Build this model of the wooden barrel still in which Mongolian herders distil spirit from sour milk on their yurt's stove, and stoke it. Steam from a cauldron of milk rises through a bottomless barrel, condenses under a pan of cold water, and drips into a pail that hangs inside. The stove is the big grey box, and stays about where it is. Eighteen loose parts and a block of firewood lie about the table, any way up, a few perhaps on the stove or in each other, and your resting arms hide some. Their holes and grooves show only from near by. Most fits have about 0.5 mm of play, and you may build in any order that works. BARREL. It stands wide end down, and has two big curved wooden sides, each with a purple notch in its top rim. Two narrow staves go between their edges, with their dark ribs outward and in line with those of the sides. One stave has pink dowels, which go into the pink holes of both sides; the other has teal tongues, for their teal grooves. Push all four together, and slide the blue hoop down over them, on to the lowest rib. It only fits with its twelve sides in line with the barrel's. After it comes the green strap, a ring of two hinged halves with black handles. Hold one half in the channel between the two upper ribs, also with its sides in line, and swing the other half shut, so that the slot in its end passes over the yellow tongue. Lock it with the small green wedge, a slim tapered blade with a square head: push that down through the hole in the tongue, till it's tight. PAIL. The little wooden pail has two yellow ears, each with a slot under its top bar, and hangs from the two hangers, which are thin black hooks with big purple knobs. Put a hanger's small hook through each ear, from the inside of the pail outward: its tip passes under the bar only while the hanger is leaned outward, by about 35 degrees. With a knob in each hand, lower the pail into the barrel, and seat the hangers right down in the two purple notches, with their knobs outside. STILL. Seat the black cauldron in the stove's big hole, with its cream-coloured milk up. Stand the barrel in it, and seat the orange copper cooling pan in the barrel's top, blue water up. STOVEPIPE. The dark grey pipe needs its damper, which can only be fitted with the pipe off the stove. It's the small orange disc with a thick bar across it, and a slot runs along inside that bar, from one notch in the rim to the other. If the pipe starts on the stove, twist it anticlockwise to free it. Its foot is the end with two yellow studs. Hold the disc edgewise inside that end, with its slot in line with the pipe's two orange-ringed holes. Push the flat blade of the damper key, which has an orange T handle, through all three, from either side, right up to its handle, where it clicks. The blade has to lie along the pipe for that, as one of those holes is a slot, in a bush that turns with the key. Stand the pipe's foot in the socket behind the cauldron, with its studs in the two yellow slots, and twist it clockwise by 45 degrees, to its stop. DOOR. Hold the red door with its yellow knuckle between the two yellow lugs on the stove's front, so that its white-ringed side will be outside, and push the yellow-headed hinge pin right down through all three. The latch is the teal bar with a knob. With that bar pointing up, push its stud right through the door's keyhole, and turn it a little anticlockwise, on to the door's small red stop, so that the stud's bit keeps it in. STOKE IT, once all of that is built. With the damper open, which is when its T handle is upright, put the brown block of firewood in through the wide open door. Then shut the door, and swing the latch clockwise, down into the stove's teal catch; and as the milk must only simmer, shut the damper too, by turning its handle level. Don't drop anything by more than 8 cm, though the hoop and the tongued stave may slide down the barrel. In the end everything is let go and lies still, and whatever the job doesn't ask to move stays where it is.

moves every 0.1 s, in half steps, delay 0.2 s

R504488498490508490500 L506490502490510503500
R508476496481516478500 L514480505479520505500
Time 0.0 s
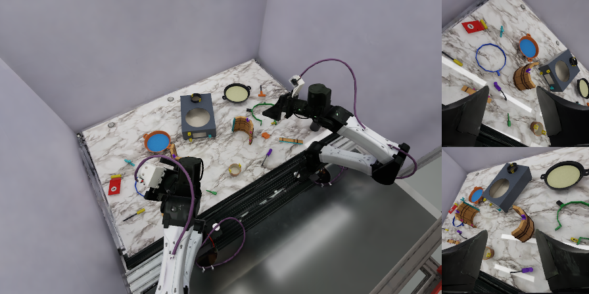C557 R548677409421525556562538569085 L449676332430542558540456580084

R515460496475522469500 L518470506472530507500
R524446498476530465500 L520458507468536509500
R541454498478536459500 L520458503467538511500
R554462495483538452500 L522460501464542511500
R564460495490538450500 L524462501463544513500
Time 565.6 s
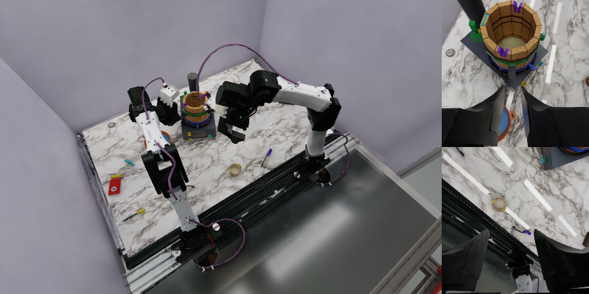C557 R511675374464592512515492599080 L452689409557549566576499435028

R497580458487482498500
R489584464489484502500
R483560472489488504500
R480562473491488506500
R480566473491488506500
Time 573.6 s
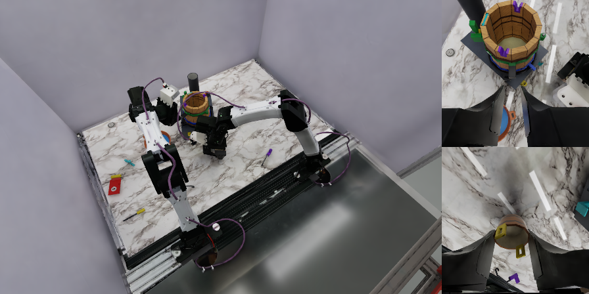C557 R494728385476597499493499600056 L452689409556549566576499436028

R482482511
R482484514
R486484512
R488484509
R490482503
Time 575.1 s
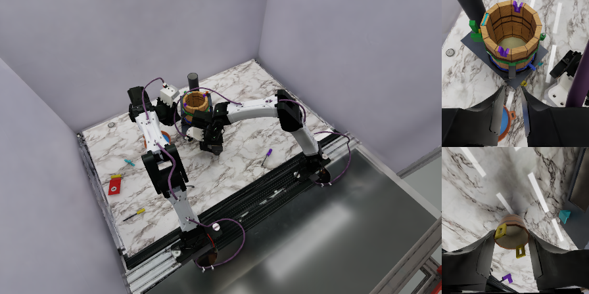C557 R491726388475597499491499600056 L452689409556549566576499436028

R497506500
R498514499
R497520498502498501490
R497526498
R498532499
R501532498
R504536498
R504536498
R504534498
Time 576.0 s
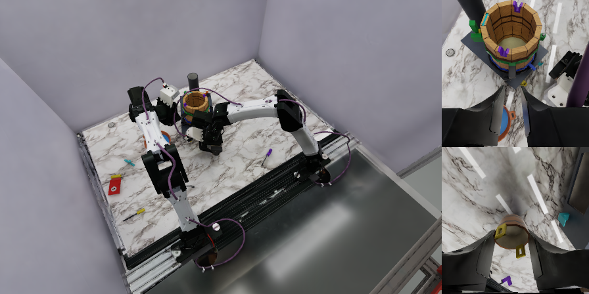C557 R490727389474596499491499600056 L452689409556549566576499436028

R506532499
R506528499
R507526498
R507526498
R507526498
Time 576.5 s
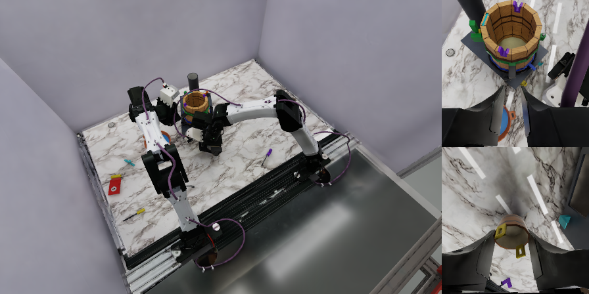C557 R489728389473596499491498600056 L452689409556549566576499436028

R507522498
R503514500
R500506500
hold
hold
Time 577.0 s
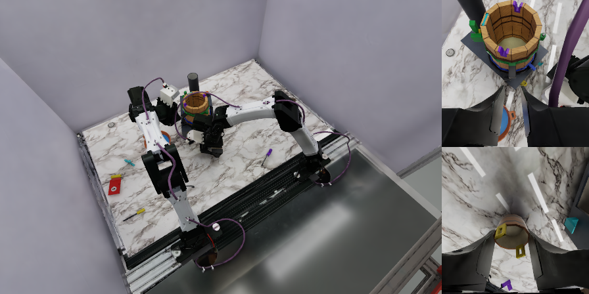C557 R491732388475597499491499600056 L452689409556549566576499436028

R500498500500500500514
R501498498500500500514
R503498500500500500512
hold
hold
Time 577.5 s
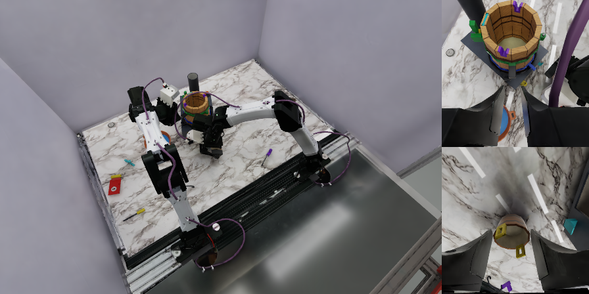C557 R490732389474597499491499600068 L452689409556549566576499436028

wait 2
R503486500
R504478501
R510462500
R513446500
R520420500
R522394501
R513400502
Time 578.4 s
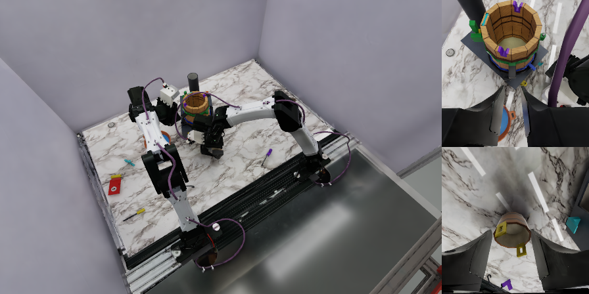C557 R492732388477597499490499600068 L452689409556549566576499436028

R505418504501500508500
R505446504
R505464504
R502468504
R499468504
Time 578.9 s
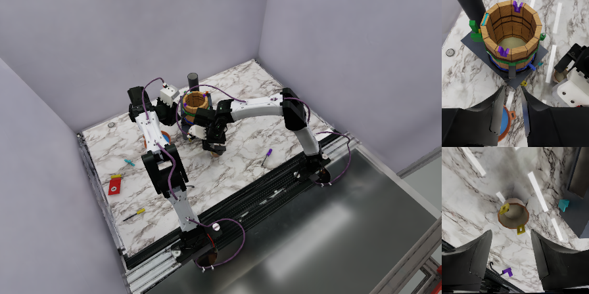C557 R494723388476597499490499600068 L452689409556549566576499436028

R498468503
R495472504
R498480503
R498492503
hold
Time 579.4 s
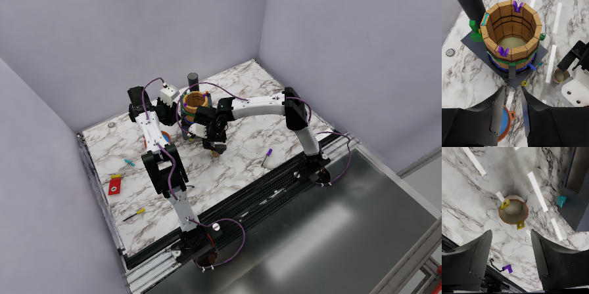C557 R494720388475597499490499599068 L452689409556549566576499436028

R500506500
R500506500
R500506500
R500506500
R500506500
R500506500
R500506500
R500506500
R500506500
R517490518499508502500
R535474536499516504500
R550460550501524506500
R559446561502530511500
R559438561502532514500
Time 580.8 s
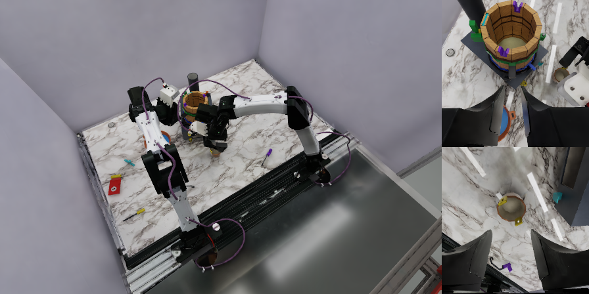C557 R496717390474597499492499600068 L452689409556549566576499436028

R559446554502532511500
R556454552500532510500 L526486492496500502500
R556460552501532508500 L550472483492502504500
R561462552500532507500 L573460475490502507500
R548474536499524504500 L565466476489500504500
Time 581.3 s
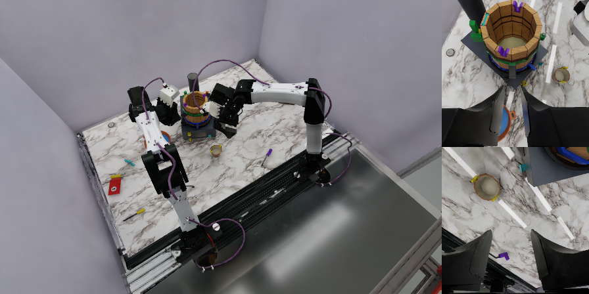C557 R506705402466594506509497600068 L452688408556549566577500436028

R550472537499524504500 L570472472486498505500
R554474535499526502500 L567486470484494505500
R565470543499530502500 L578494466479494505500
R553478532499524502500 L564500470482494504500
R563478526499526504500 L564500470483494502500
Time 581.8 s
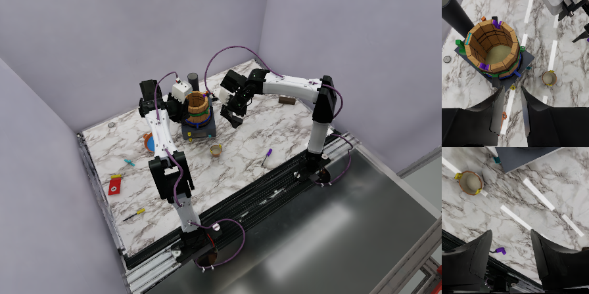C557 R514698411462592512523497597068 L465681405555554564575503433028

R573480519499528504500 L563506469484492505500
R588478523499534504500 L576508464482490504500
R567480520499528504500 L563506472486492505500
R566480522501530506500 L565502473489490504500
R567486520499530504500 L559502477491488506500
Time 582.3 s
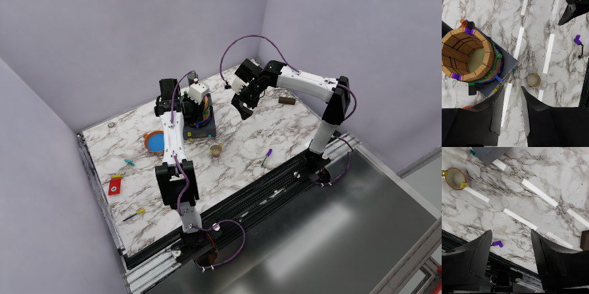C557 R524692417461590518536497593068 L477680400554559560574501433028

R584488525499534504500 L572506474491488506500
R566490522500530503500 L559502484495490504500
R540496507499520502500 L558498486498488503500
R515510496497510498500 L557496487500486503500
R506520495494506495500 L572498484500484503500
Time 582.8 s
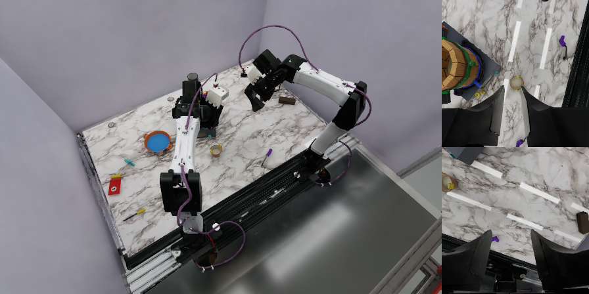C557 R537685423459587528552497585068 L494679393552564556573500432028

R506520495494506495500 L560496490500488503500
R505520496494506495500 L559492491503486500500
R505518496495504496500 L556494495504484501500
R503514500 L571494488504482501500
R502510501 L562492491506486499500
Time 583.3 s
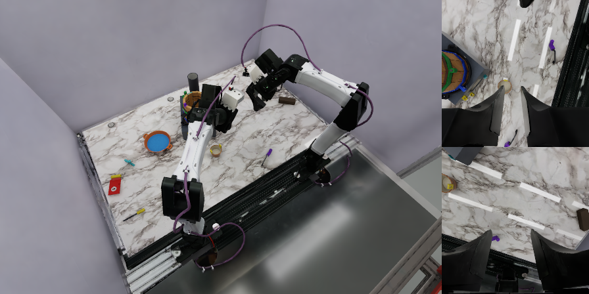C557 R539685423460587528555498584068 L506679388549566557575501434028

R499504502 L559492494507484498500
L559494494506482495500
L573494489508482493500
R498500503 L563494492508486493500
R498500503 L561500495509484492500
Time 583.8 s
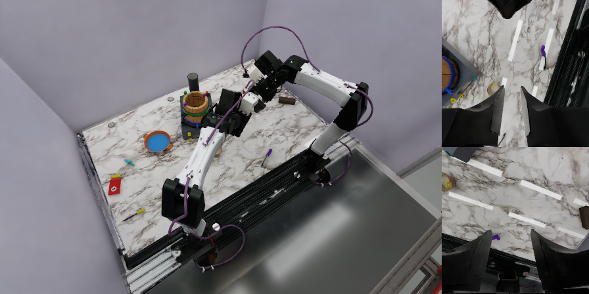C557 R539686422461588528555498583068 L519679383547566559577503436028

L558508498512482491500
L572518494512482491500
L562510496510486490500
L552518504511484488500
L546532512511482488500
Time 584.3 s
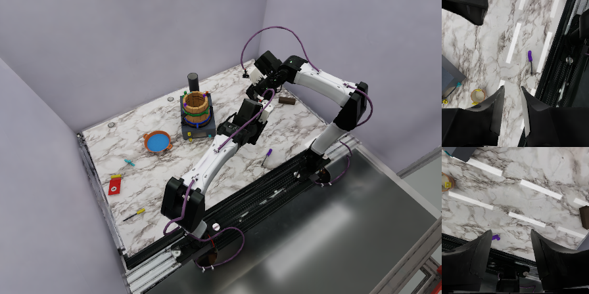C557 R539687422461588527555498583068 L533682378547564561578503437028

L551556505510482490500
L553566502510486490500
L548570509511488488500
L537576517511486488500
L531554523510488490500
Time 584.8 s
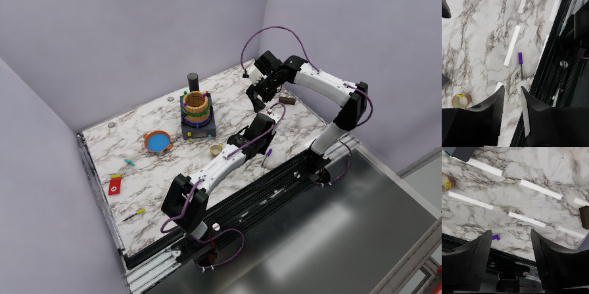C557 R539687422461588527555498583068 L541692374546562563580502440028

L532556521510490490500
L530560520510490490500
L528574516509490492500
L525566513506492495500
L525554513508492493500
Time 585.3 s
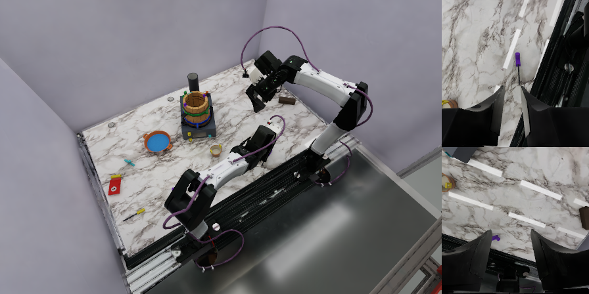C557 R539687422461588528555498583068 L544705374546559566581501442028

L524538515509492492500
L522538514509492492500
L519540512506492492500
L516536509505492494500
L514530511505492494500
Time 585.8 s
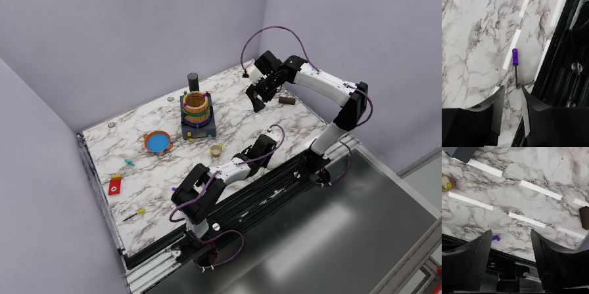C557 R539687422461588528555498583068 L546716374547558567582501442028

L516524509504492495500
L514526508504494495500
L511528506502494497500
L509530504502494497500
L509526504502494497500
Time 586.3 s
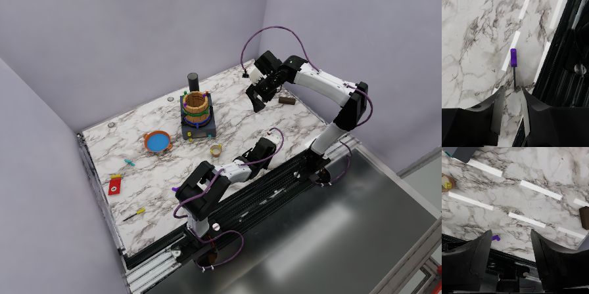C557 R539687422461588528555498583068 L547720374547556568582500443028

L509520504502494497500
L508514506502494497500
L506512505501494498500
L506512505501494498500
L503514502500494500500
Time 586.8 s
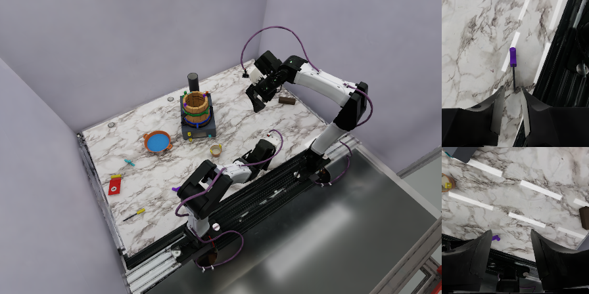C557 R539687422461588528555498583068 L548722374548556568582500443028

L503508502
hold
hold
hold
hold
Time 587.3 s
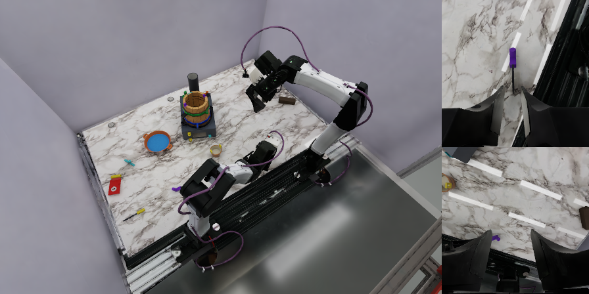C557 R539687422461588528555498583068 L548723375546555570584500445028

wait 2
L506506509
L511514518
L519520529
L523512539
L531496548506500495500
L535484551509500492500
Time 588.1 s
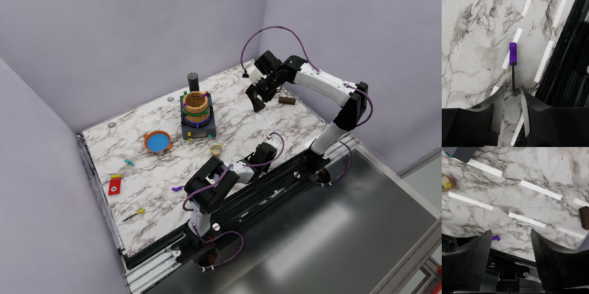C557 R539687422461588528555498583068 L548729375544559568584501446028

L527478545509500492500
L520480537508500493500
L517480535508500493500
L517480535508500493500
L517482538506502495500
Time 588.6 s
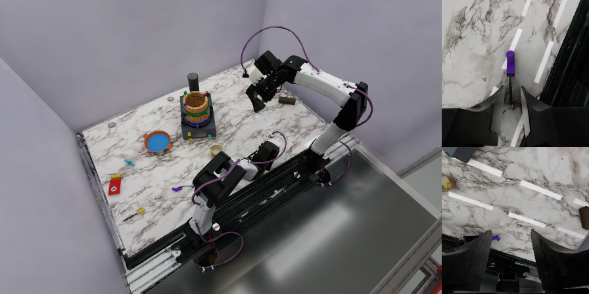C557 R539687422461588528555498583068 L552732379544558568584500446028

L515482536506502495500
L517482538506502495500
L518484533506502495500
L518484533506502495500
L515480531506502495500
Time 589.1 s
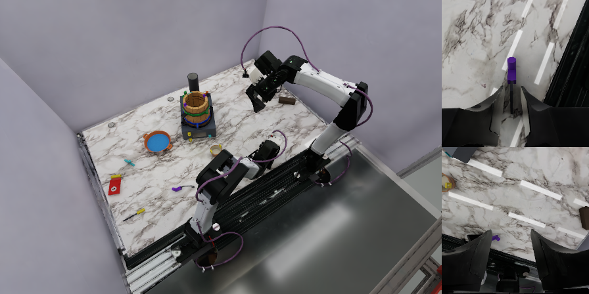C557 R539687422461588528555498583068 L554734382544558569584500446028

L513478527505502496500
L511478523505502496500
L509478522505502496500
L507480520
L507480520
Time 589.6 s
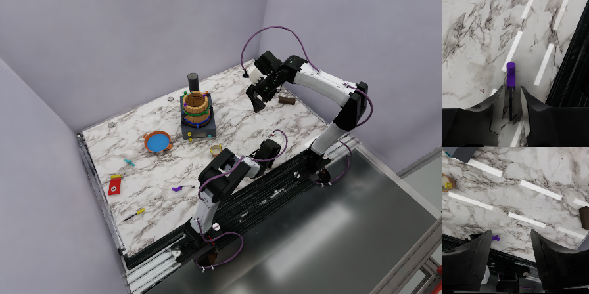C557 R539687422461588528555498583068 L555734383544557569584500446028

L507482518
L504488511
L503496502
hold
hold
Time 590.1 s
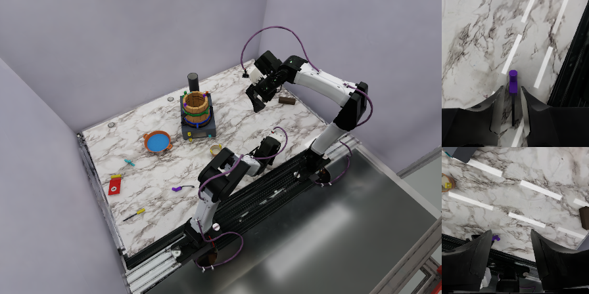C557 R539687422461588528555498583068 L556732386545555571584500446028

L498500499500500500478
L498500499500500500478
L498500499500500500485
L498500499500500500493
L498500499500500500493
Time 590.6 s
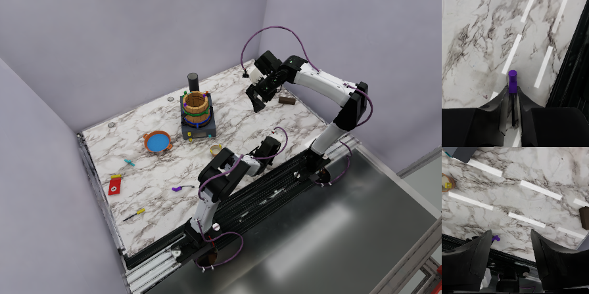C557 R539687422461588528555498583068 L556732386546555570584500446014

L498500499500500500493
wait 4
R529492504500512503500 L493472500
R558486506504522505500 L484444501500500503490
R566482504502526507500 L482432501
R580484500502528507500 L464414505504500508490
R577492497501528506500 L452406511509500512490
R579506494496530502500 L436412510508502516490
R565514493494526501500 L442432507505502516490
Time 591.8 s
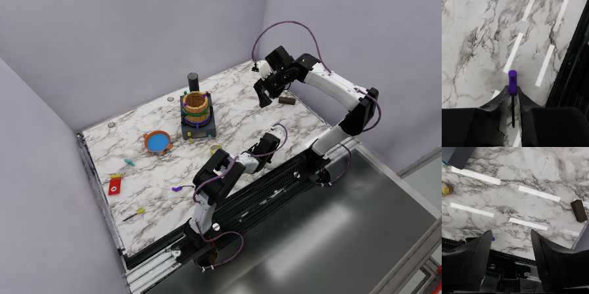C557 R547681425459584536563498577068 L552725386544556570584502446014

R543516489492518497500 L442436504505504516490
R525522486491510496500 L440436503504504518490
R515526486489506494500 L430430503505504521490
R514526488491506496500 L442432504505504516490
R503526480498506503460 L442428504505504516490
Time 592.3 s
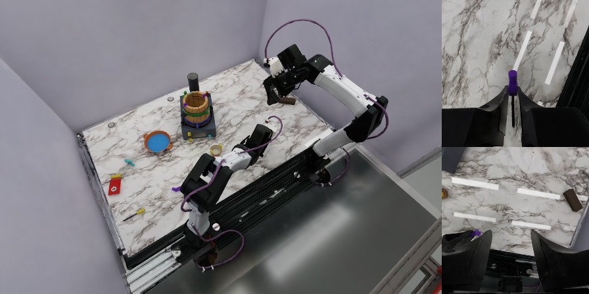C557 R554679426460582542571498571068 L542716388540557572583511446014

R491526471503506510460 L440432500504506518490
R479520467512504517470 L430432500505506521490
R471500479517504520500 L441438499505504516490
R465496487519504524500 L441436499505506516490
R462498491520506527500 L442434497502506517490
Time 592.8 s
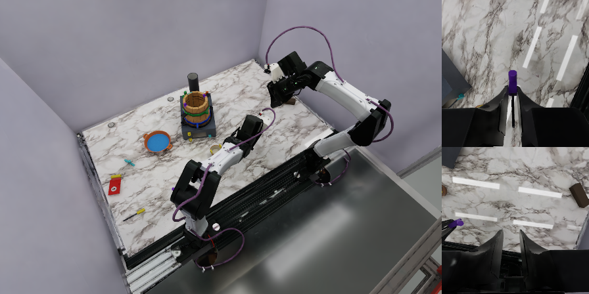C557 R555683421459581542571499570029 L528704391534558574581522446014

R460504487520504530500 L431430499503506520490
R464500488515504526500 L441436499502504517490
R463492493517506530500 L441436496502506517490
R460492493516506532500 L440438493501508518490
R458500486515504534500 L431432496500508520490
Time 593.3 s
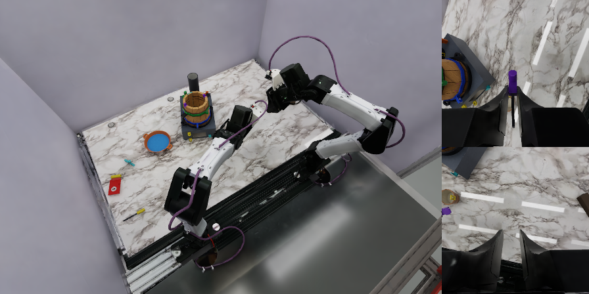C557 R550684417449570549571502571029 L517694394529559576578532446014

R463496490513504530500 L443438493501506516490
R455490487514504538500 L467454488500506510490
R447490481515504546500 L489476482498506506490
R441496472517502555500 L499488482498506503490
R440488470515502561500 L500486487
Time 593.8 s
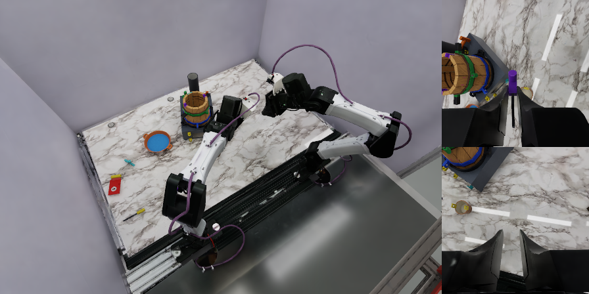C557 R544685413438557554569507572029 L507686396525560576574539445014

R436478475514502565500 L500484490
R435472477510502567500 L500484490
R436470475506500569500 L502482491
R439468475503498570500 L501484496
R443464473501496573500 L501488498
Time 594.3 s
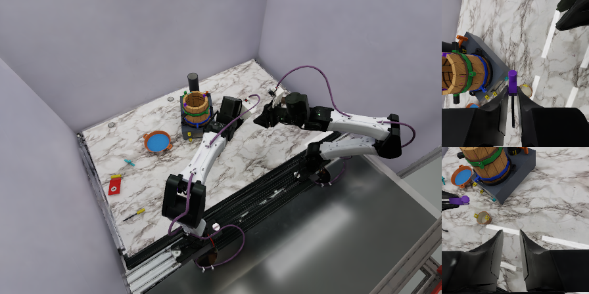C557 R535688405423534554562521575029 L506686394525562574572539443014

R444460471498496573500 L503496500
R458458479499498559500
R463458480497496555500
R469460482495496551500
R474466478495494551500
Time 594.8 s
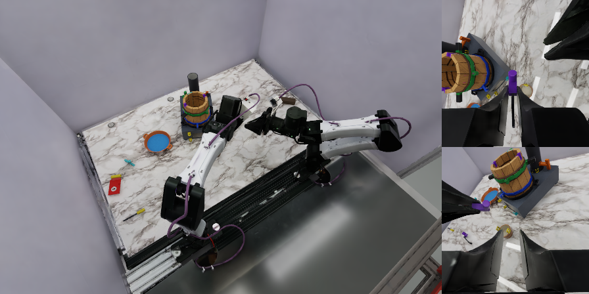C557 R526689399414509551550539577029 L506684394526561575572539443014

R482472481496494539500
R486470482495496536500
R489466484495496536500
R487476480495494534500
R489486482493494530500
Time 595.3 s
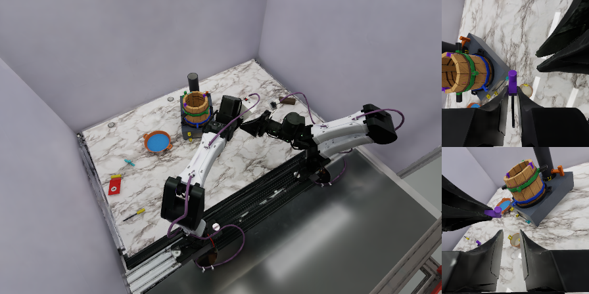C557 R521687397413494549540549577029 L506684394526561575572539443014

R492482481493494530500
R494478481494494528500
R501480486496496522500
R506484489497496518500
R507486490498498513500
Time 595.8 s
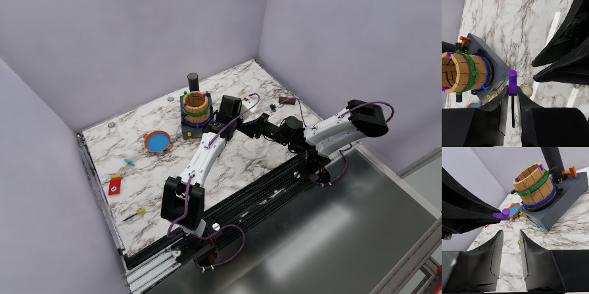C557 R517686395413485547532555577029 L506684394526561575572539443014

R506494492498498509500
R506502492
R505504494
R504504495
R500500497
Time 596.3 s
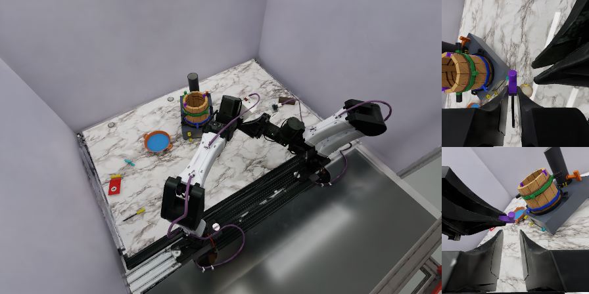C557 R518684394414480546528558577029 L506684394526561575572539443014

hold
hold
hold
hold
R495500504
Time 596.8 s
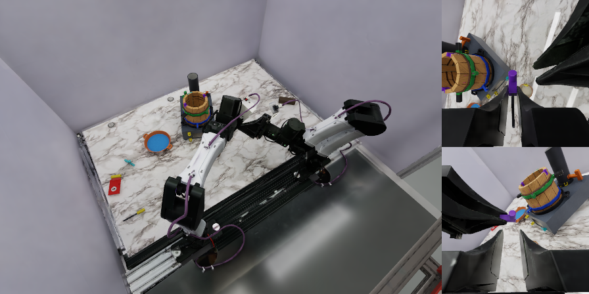C557 R518684394414479546527558577029 L506684394526561575572539443014

R490498507
R486496509
R483490512500502500500
R480480513
R479472515
R482472514
R488478513
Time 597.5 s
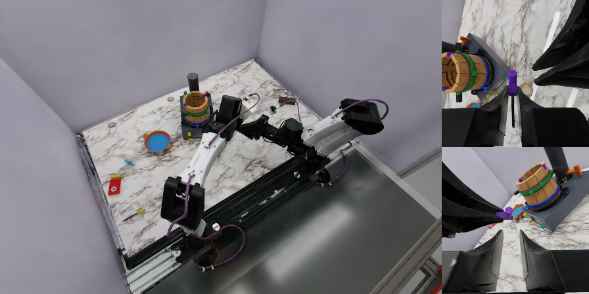C557 R516686394413482546529558576029 L506684394526561575572539443014

R492480511
R493480510
R493480510
R491480508
R492482507
R494492501
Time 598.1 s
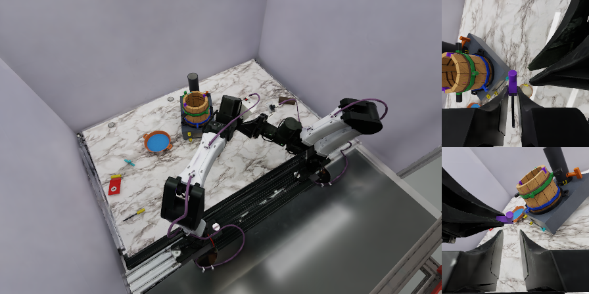C557 R515685395414481547529558576029 L506684394526561575572539443014

hold
R500504497
hold
hold
hold
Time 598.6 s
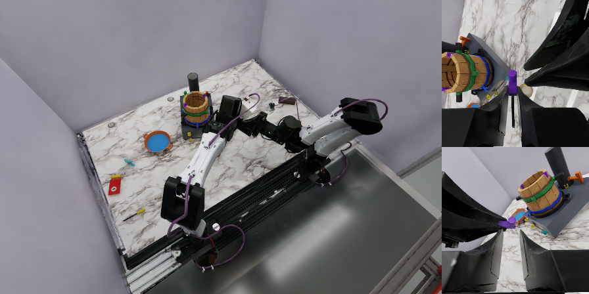C557 R515683396414480547528558576029 L506684394526561575572539443014

hold
R502496501
R502496501
R500496500
hold
R495496504
R491496506
R486494509
R481498508
R480500507
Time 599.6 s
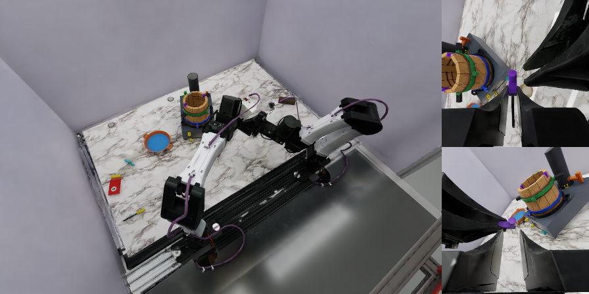C557 R514683396414480547528558576029 L506684394526561575572539443014

R480500507
R480498507
R480500507
R480502507
R480502507
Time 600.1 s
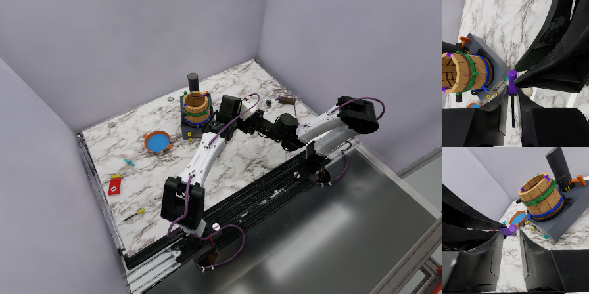C557 R511682398414480547528558576029 L506684394526561575572539443014

R486500505
R490500503
R496502499
R496504499
R496504499
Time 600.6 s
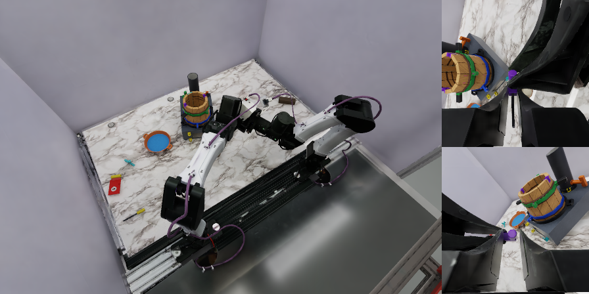C557 R509681399414481547528558576029 L506684394526561575572539443014

R496502499
R496502499
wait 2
R498500499500500500478
R498498499500500500478
R500498500500500500485
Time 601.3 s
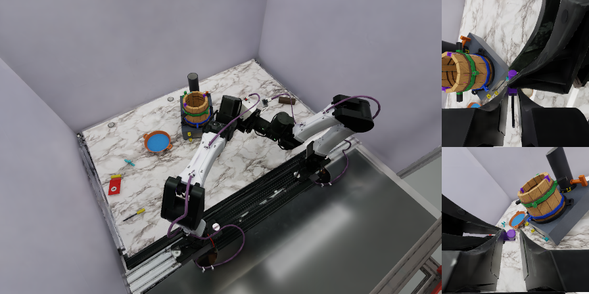C557 R508682399414481547529558576029 L506684394525561575572540444014

R502500501501500498494
R502500501501500498494
R500500500501500498493
hold
hold
hold
